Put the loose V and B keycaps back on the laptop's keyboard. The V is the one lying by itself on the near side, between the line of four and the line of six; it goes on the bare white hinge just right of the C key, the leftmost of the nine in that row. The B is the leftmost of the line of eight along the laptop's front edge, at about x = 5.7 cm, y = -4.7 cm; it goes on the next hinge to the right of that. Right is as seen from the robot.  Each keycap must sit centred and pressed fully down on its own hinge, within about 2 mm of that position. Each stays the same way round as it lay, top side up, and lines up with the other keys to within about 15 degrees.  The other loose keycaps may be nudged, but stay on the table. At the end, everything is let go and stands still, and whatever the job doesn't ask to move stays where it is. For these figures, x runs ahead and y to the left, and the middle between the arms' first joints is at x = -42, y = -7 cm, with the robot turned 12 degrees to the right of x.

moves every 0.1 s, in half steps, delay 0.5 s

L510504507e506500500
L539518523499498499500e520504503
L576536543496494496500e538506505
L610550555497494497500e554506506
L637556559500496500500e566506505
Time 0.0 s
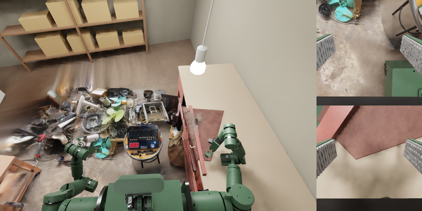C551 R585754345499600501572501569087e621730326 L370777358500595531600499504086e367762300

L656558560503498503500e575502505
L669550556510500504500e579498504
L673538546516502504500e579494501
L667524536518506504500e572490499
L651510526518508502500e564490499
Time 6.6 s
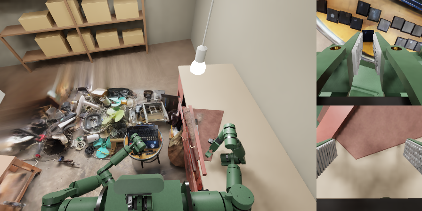C551 R585754345499600501572501569086e621730326 L451822367500600500592500539015e405751311

L500496503
hold
hold
L494494542516512504500e493496507
L486472631547538513500e473488524
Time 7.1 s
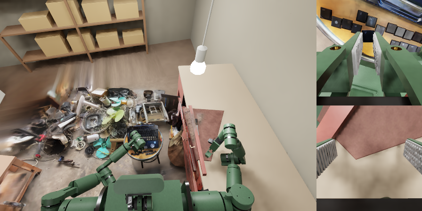C551 R585754345499600501572501569086e621730326 L451817370500600500592500539015e404747315

L485444679565558521500e459480532
L491446634549548519500e464486524
L497476551520518509500e487494510
L499496507
hold
hold
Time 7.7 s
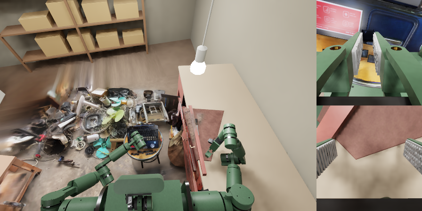C551 R585754345499600501572501569086e621730326 L450812390497597524598499519015e401746318

hold
L500506503500500500507
L499512504
L499510501
L499508501e519512485
L500506503e521514482
L501508501
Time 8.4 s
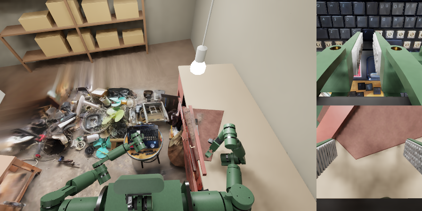C551 R585754345499600501572501569086e621730326 L449807402495592539600503505015e398744320

L500506503
L500504503
L500504503
Le513506490
Le516508487
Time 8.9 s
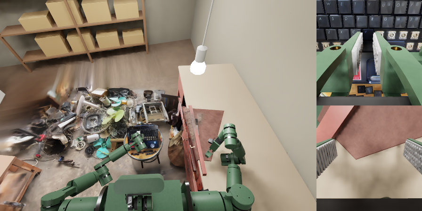C551 R585754345499600501572501569086e621730326 L449810402495592539600503505015e400746318

hold
L500498500500500500514
L500496500500500500506
L500496497
L500494497
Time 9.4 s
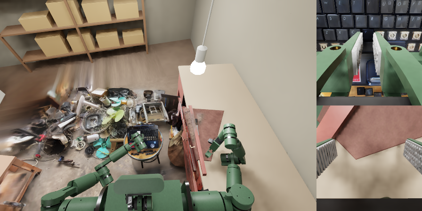C551 R585754345499600501572501569086e621730326 L449811403495592539600503505015e401747317

L500488500500500500504
L500482503
L501480504
L503478506
L501488504
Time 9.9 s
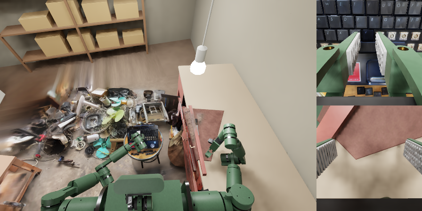C551 R585754345499600501572501569086e621730326 L449810403495592539600503505022e402747316

hold
hold
hold
L492516469486496500500e503500500
L477548397453490495500e507498499
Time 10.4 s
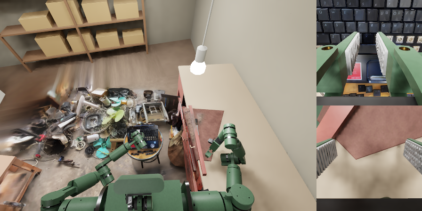C551 R585754345499600501572501569086e621730326 L449805404495592539600503505024e402745317

L480552346434488489500e510498496
L497528374448494490500e507500496
L502506451480498494500e503500497
L500500494
hold
hold
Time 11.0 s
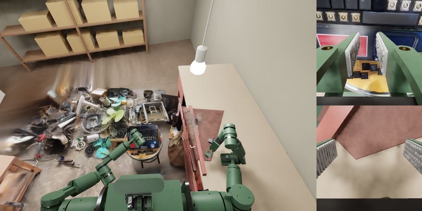C551 R585754345499600501572501569086e621730326 L446812388496599516600502510024e403745317

hold
hold
L500510500500500500495
L500522500500500500495
L499526499500500500495
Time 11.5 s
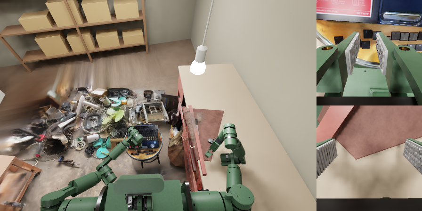C551 R585754345499600501572501569086e621730326 L446814376500600500599500511024e404745317

L499524499500500500494
L500514500499502501495
L500512500499502501494
L499516501500500500495
L497516500500500500495
L500514500500500500495
L500514500500500500495
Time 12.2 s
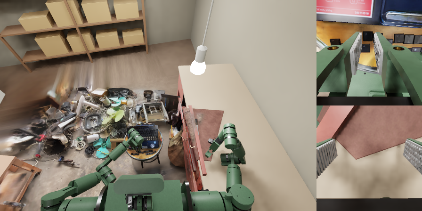C551 R585754345499600501572501569086e621730326 L446820376500600500599500511015e404746316

L500512500500502500495e490500504
L500508500e490500504
L497506500
L500508500
L500504500500500500507
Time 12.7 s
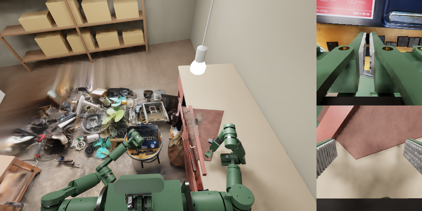C551 R585754345499600501572501569086e621730326 L446824377500600500599500511002e404746316

hold
L497500500
L493500501
L493502501
L493502501
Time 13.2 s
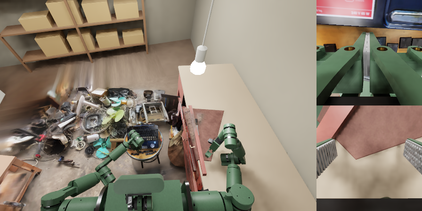C551 R585754345499600501572501569086e621730326 L446826377500600500599500510000e402747316

L496500501
L496500501
L494500500
L494500500
L494502500
